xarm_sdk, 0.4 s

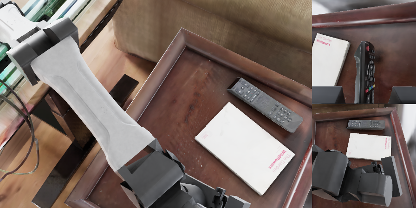R 541 -81 315, 45 38 -81, 13 -92 -36, 16. Camera 540 -226 1025, -22 34 -92, 85 53 0
arm.set_servo_cartesian([541.0, -81.1, 315.3, -156.2, -27.7, -3.3])
arm.set_gripper_position(186)

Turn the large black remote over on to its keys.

arm.set_servo_cartesian([547.1, -74.2, 310.9, -134.3, -21.7, -19.5])
arm.set_gripper_position(0)
